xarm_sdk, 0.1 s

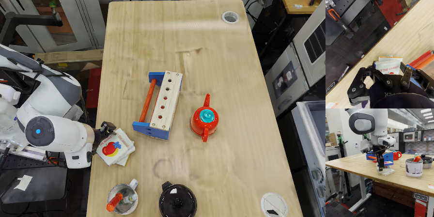R 400 -122 49, 22 23 -95, 68 66 31, 86. Camera 588 -392 848, 3 45 -89, 100 -6 1
arm.set_servo_cartesian([399.8, -121.6, 49.0, 161.6, -0.7, 134.4])
arm.set_gripper_position(823)

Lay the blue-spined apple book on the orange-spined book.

arm.set_servo_cartesian([407.3, -122.8, 44.2, 162.3, -0.2, 134.5])
arm.set_gripper_position(441)
